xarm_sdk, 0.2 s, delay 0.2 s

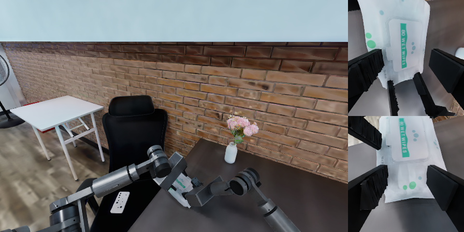R 549 -75 53, 51 41 -76, 62 -79 0, 57. L 589 -23 80, 37 -30 -88, 59 -66 47, 72. Base. Camera 77 1 669, 90 0 -44, 0 -100 0
right.set_servo_cartesian([548.9, -74.6, 52.8, -179.8, -40.9, 38.1])
right.set_gripper_position(672)
left.set_servo_cartesian([589.1, -22.6, 79.6, 151.9, -4.0, 43.8])
left.set_gripper_position(846)
base.move(0.0, 0.0, 0.0)

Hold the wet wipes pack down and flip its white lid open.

right.set_servo_cartesian([548.9, -73.7, 43.2, -180.0, -40.3, 38.2])
right.set_gripper_position(650)
left.set_servo_cartesian([589.6, -21.7, 68.9, 152.3, -3.9, 44.0])
base.move(-0.1, -0.1, 0.0)
